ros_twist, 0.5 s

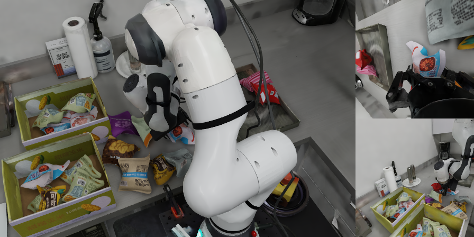R 475 -62 29, -5 -45 -89, 1 89 -45, 82. Camera -301 267 1103, 59 -25 -76, -40 -92 -1

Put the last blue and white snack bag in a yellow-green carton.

twist: {linear: {x: 0.001, y: 0.001, z: -0.001}, angular: {x: -0.01, y: 0.00, z: 0.00}}
gripper: {position: 0.076}
